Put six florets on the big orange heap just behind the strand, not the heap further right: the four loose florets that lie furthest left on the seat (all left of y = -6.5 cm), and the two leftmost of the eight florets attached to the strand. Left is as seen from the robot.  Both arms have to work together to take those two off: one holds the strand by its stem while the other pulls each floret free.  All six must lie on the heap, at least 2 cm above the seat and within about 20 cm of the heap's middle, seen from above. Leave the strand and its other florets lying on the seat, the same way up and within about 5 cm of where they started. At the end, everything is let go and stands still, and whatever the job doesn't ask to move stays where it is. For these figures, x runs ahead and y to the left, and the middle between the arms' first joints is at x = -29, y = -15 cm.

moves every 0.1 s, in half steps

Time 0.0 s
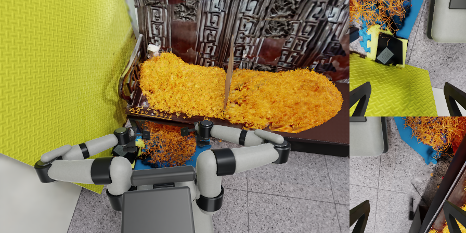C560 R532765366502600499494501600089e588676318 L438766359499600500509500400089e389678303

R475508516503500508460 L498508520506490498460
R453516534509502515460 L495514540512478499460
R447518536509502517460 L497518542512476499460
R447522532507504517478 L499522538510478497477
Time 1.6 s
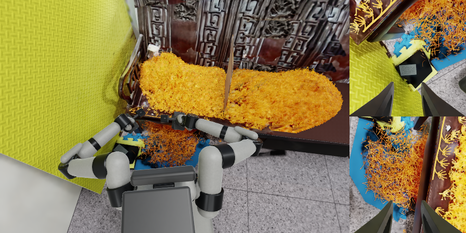C560 R492775393461590521503478598034e576705333 L433776393501594534566525429033e393707312

R443518540509504517500 L501524542511478487500
R447516538509504515500 L497520542511478489500
R445518534507502517500 L503520538511480489500
R443518540509502519500 L503520544513478487500
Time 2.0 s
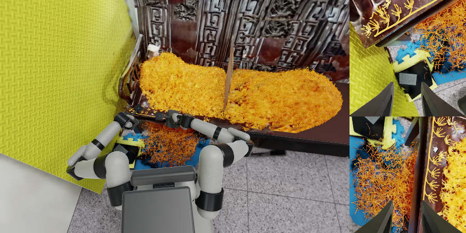C560 R482778400452583527507473596034e570714335 L432779402501591542577526442033e396716313

R451518540509504517500 L501518542513480487500
R447520534507504517500 L503522540511480485500
R445522540507504519500 L503522544511478485500
R449520536507504517500 L501518542511480487500
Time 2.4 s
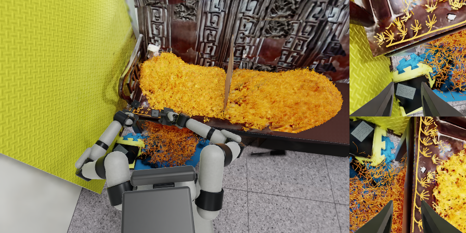C560 R471782408443576532512469594034e562722336 L430782411502586550587523457033e402725313

R451522532507504517500 L505520539511482485500
R453524530507502517500 L503520538511482485500
R462524529505504514500 L499520534511484487500
R470520522503504512500 L504514526509488491500e534538499
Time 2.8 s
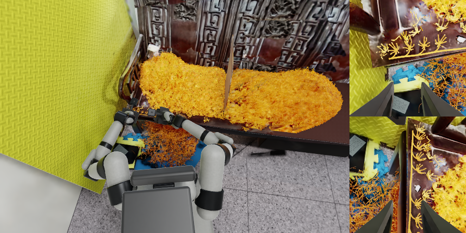C560 R463786414436568536516466593034e555728337 L430785418503582557593518468033e407731314

R479516516502502506500 L502512524507488490500e536538499
R491516511 L506516521505490490500
R495514508 L509520515505492490500
R497512508 L503514516505494492500
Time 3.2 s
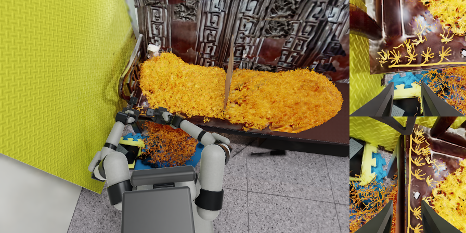C560 R460788415435566537516465592034e551730337 L431787422504580560596514475033e412736315

R498512506 L499508514504494494500
R498510506 L499506512504494496500e522518500
R498510506 L501504512504494496500e524520500
R500508506 L507510509502496494500
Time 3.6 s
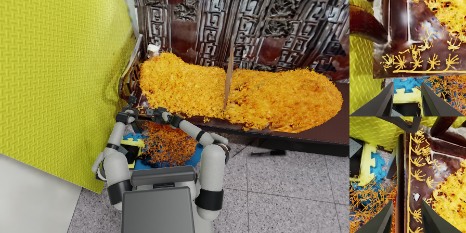C560 R460789416435566537516465592034e550730338 L430788424503578563597513479033e415738315

R500510504 L509510509502498494500
R500508504 L499506508
R502506502 L500504504
R502504502 Le510508499
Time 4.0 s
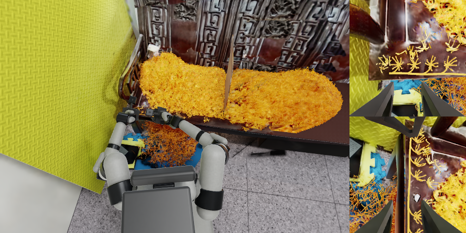C560 R459790417435566537517465592034e549730338 L430789425504578563597511480033e416739315

R504504502 Le510508499
R502504502 L504502500
R502504500 L504500498
R502504500
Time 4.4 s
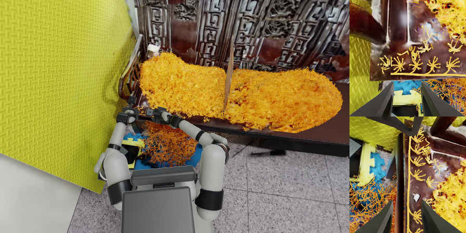C560 R459790417435566537517465592034e549730338 L430790425504577563597511481033e417740315

hold
hold
hold
hold
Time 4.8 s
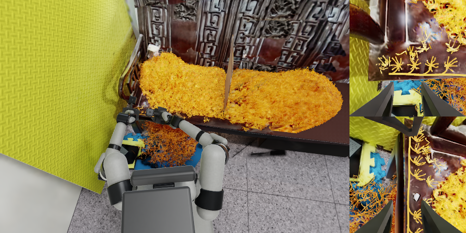C560 R460790417435566537517465592034e549731338 L430790425504577563597511480033e417740315

hold
hold
R495524510500502500479
R492542519500504500479
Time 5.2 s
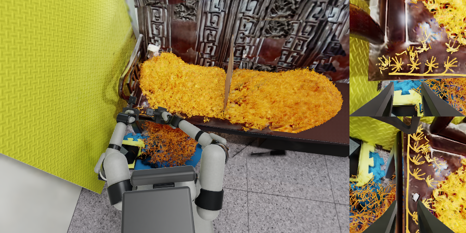C560 R460793419436567538518466592017e547731338 L430789425504577563597511480033e417740315

R489546517500504500488
R485532513
R485520515
R491514511
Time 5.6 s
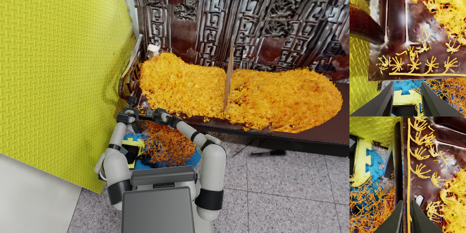C560 R458800421436567538519466592011e540733339 L430789425504577563597511480033e417740315

R491512507
R491510507
R491508507
R492504505
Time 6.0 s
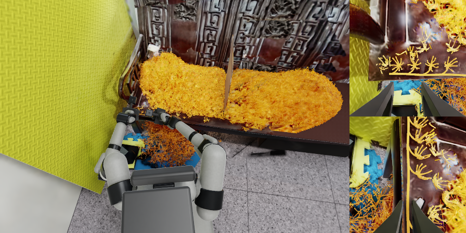C560 R457803423436567538519466592011e537733339 L430789425504577563597511480033e417740315

R492504503
R496504504
R496504502
R498506502
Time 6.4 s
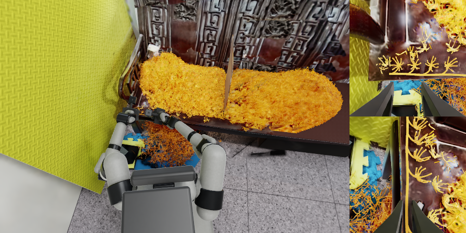C560 R456803423436566539520465592011e535733340 L430789425504577563597511480033e417740315

R498508500
R500508498500502500488
R502508498500502500488
R502504498
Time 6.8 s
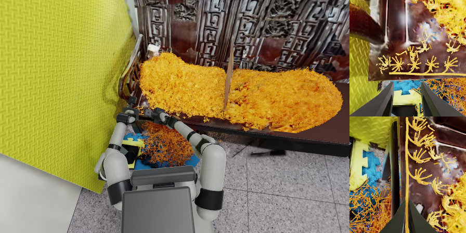C560 R455803424435566539520465592004e534733340 L430789425504577563597511480033e417740315

R502504496
R502504496
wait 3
R502500498500500498496 L498504520502498500500
R504498498500498498496 L495506538504496502500
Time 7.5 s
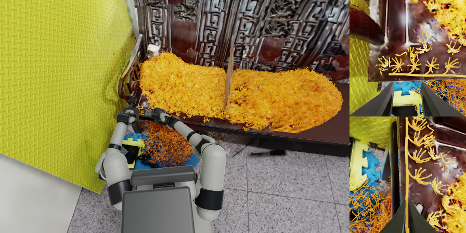C560 R455803424436566539520465591004e534733340 L430791426503577563598511481033e418740316

R504500498 L498506530
R506498500500496500496 L502494532506500502500
R508498501 L502500532506500502500
R510496501 L500504530
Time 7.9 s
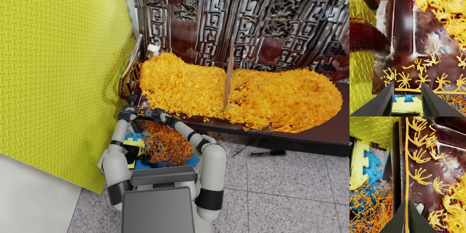C560 R456803423435565539519465592004e535733339 L429792432501576565598513483033e421738320

R508496503 L502502520
R510498503500496498496 L503504512
R506498502 L504508506
R506498502 L504516502
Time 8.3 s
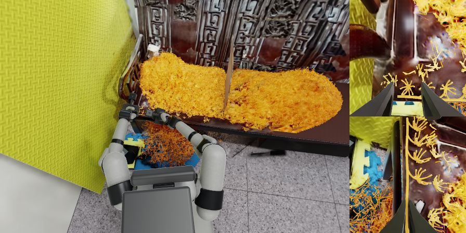C560 R456803423435566538518466592004e536733339 L428793434501576565598513484033e422738322

R506498502 L504514502
R508498503 L504514502
R508498503500496498496 L504512502e510508499
R508498503 L502512502e510508499
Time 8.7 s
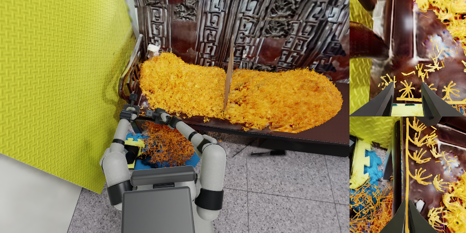C560 R457803423434566537518466592004e536733339 L429794435501575566598514483033e423738322

R508498503 L504506502
R506498504 L500506500
R506498502 L498504500
R506498502
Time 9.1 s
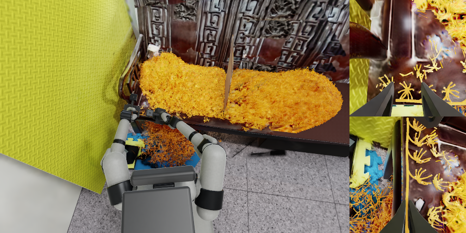C560 R457803423434566537517465592004e536733340 L429795435501575566598513483033e424738322

R504498502
hold
hold
hold
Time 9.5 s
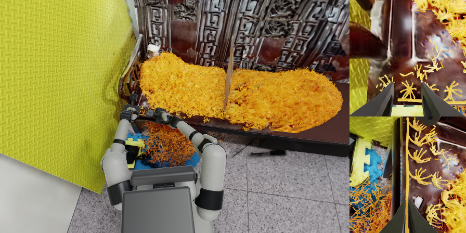C560 R458803423434566537517465592004e537733340 L429795435501575566598513483033e424738322

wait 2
L498514502
L498528502
L498532500
L498522502
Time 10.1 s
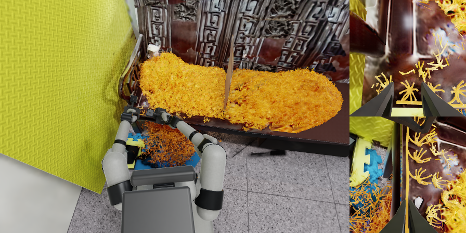C560 R458803423434566537516465592004e537733340 L428800435501575566598514483033e425739323

L498512504
L500510502
L502506502
L502504502
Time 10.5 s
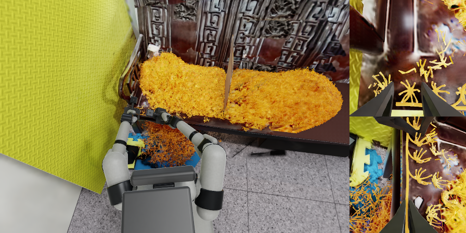C560 R458803423434566537516465592004e537733340 L428803435501575566598513483033e426739323

L506504500502500500467
L508504499500500500467
L506500500500500502480
L504500500500500500481
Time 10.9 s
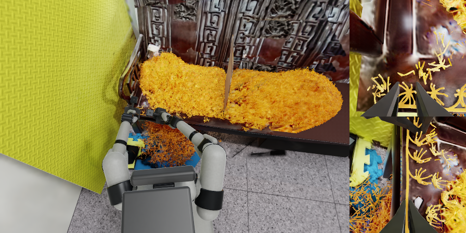C560 R458803423434566537516465592004e537733340 L428803435501575566598514483020e426739323

L504494500500500500481
L504490500500500500481
L504482498
L506474498
L506466498
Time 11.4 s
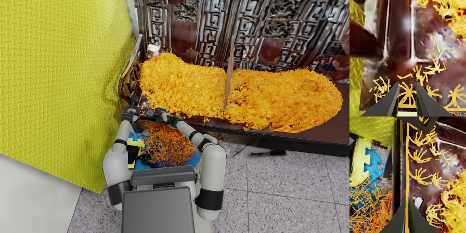C560 R458803423435566537516465592004e537733340 L430799436501575567598513483020e426739323

L502464494
L500478494
L500494496
L500504494
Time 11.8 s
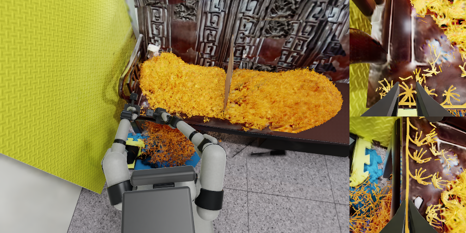C560 R458803423435566537516465592004e537733340 L430794436501574567598513483020e425739322

L500504494
L498504494
L498504494
L498502496
hold
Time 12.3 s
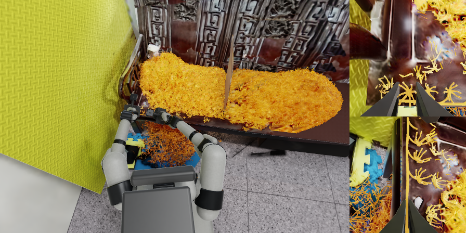C560 R458803423435566537516465592004e537733340 L430795435501575566598514483020e424739322

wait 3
L505472488498502496490
L510444479494502494490
L520414477493504489490
L528402480491504487490
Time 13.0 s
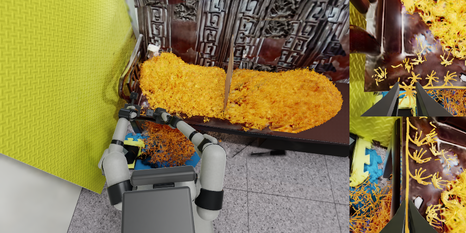C560 R458803423435566537516465592004e537733340 L434785429507579561598506480020e422739321

L550404500493502487490
L569414519495502488490
L582442534499502488490
L575464540501500492490
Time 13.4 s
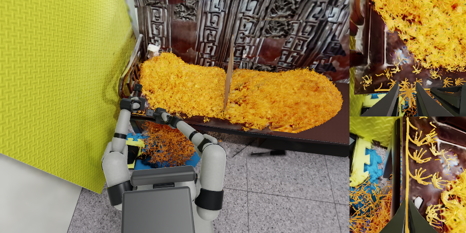C560 R458803423435566537516465592004e537733340 L446770433514580559598499479020e427736327

L569486537
L546492522
L544498527
L547504540504498498490
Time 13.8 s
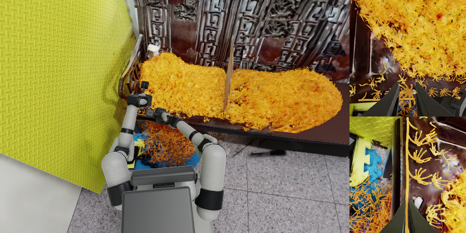C560 R458803423435566537516465592004e537733340 L455771437514581558598497480020e434734332

L565504547506498496490
L550496530
L544502531506500500490e549492518
L545516540508496503490e559488519
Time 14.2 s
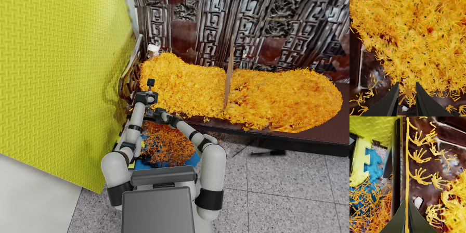C560 R458803423435566537516465592004e537733340 L463773444512579561598500481020e442731336

L571524542508498499490
L552512526
L534508525508498503490
L532512529512498503490
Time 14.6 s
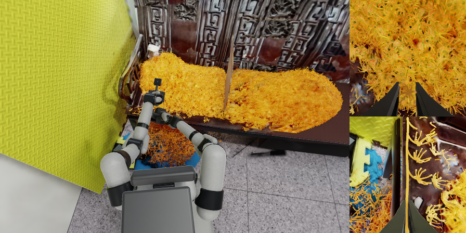C560 R458803423435566537516465592004e537733340 L473778449511576564598501482020e451728339

L538524523510498501490
L531518520508498501490e542488507
L523514516506498502490e538488507
L529506512506500498490
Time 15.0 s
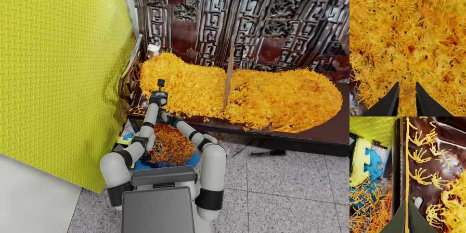C560 R458803423435566537516465592004e537733340 L477782452508573568599504484020e457726341

L524510506
L508510507
L502512504
L504506506
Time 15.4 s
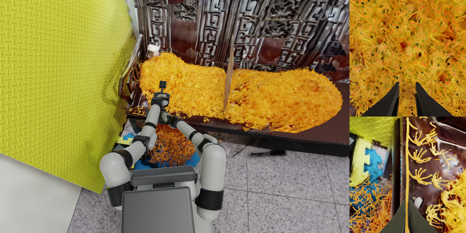C560 R458803423435566537516465592004e537733340 L478786452508573568599504484020e458725342

L505502508
L508502507
L508504505
L508500505500502498514
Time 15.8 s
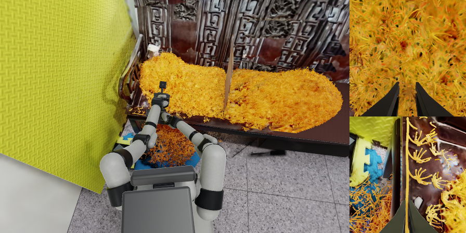C560 R458803423435566537516465592004e537733340 L478788453508573568599504484020e459723343

L506496504500502498507e510500499
L508492505502502498506e508504497
L512492503
L510502499
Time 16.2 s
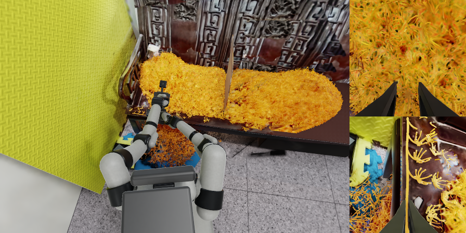C560 R458803423435566537516465592004e537733340 L478786454509572569599504484026e460723343

L504502500
hold
L504498500
L504496502
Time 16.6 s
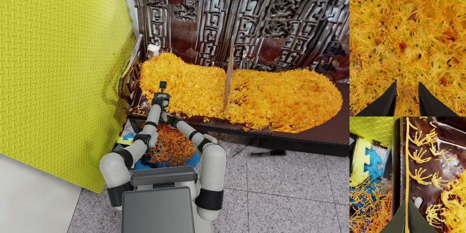C560 R458803423435566537516465592004e537733340 L478787453509573568599503484026e460723343

L500496502
hold
hold
hold
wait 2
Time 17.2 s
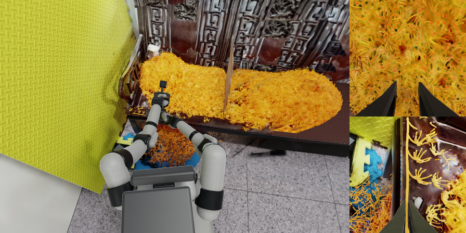C560 R458803423435566537516465592004e537733340 L479786454509572569599503484026e460723343

L498494500500500500507
L496488500500500500507
L494472498500500500505
L492462493
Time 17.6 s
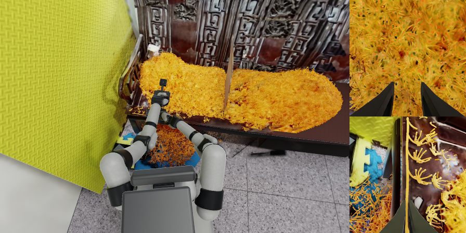C560 R458803423435566537516465592004e537733340 L479781454510572569598503482032e459725341

L463472491494498502500
L433488491490498501500
L423498490490498501500
L419496490490500501500
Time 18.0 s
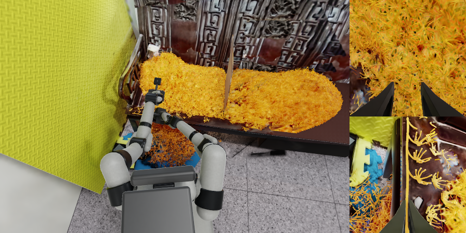C560 R458803423435566537516465592004e537733340 L469779452510576565598502482032e453727340

L423492488488500499500
L417490489488500501500
L417498484488500501500
L417504478488500503500
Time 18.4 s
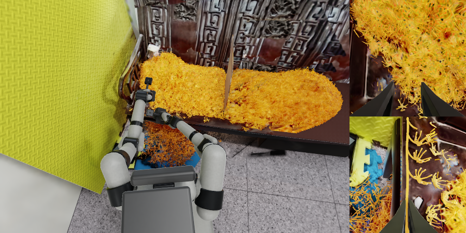C560 R458803423435566537516465592004e537733340 L455778449511581558598500481032e444727340

L418508474488498503500
L426520468492498503500
L437530463496498504500
L441540457498498506500
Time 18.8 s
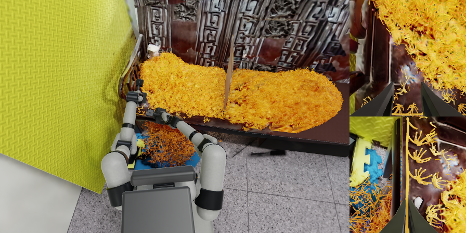C560 R458803423435566537516465592004e537733340 L442779444509582556598502481032e437730336

L456560450498498506500
L469556457502498506500
L483546467504498504500
L488536475506498504500
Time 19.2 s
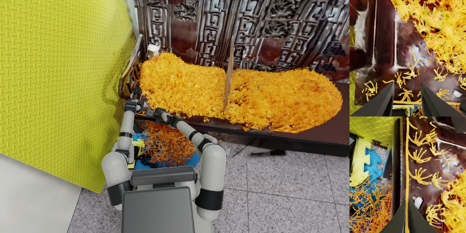C560 R458803423435566537516465592004e537733340 L437788437506582557598505482032e433737329

L485526481504498504500
L489522483
L491518491
L494514498
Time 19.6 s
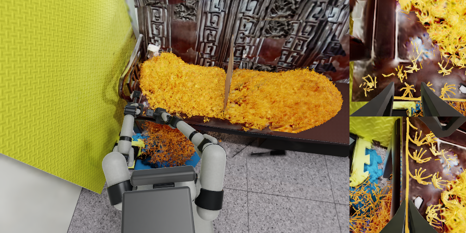C560 R458803423435566537516465592004e537733340 L437792434506581558598506482032e433740325

L494514500
L496518498
L496520496e508508495
L496516498
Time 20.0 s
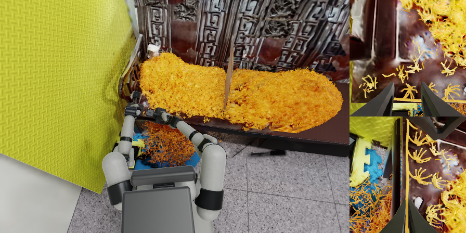C560 R458803423435566537516465592004e537733340 L436794434505581558598507482032e433740325

L502516498
L496510498
L496508498
L494506500
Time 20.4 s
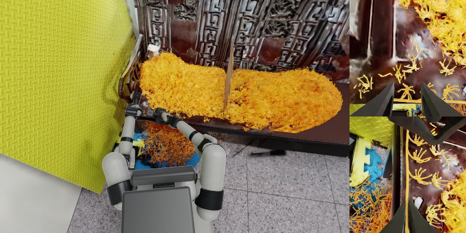C560 R458803423435566537516465592004e537733340 L437795434505581558598507482032e434741325

L494504500
L496502500
L496502500
hold
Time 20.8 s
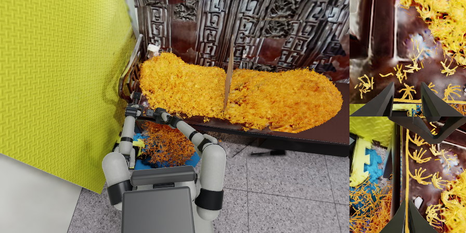C560 R458803423435566537516465592004e537733340 L436795434505581558598507483032e434741325

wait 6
L498514500
L496528498
L494532494
L496526496
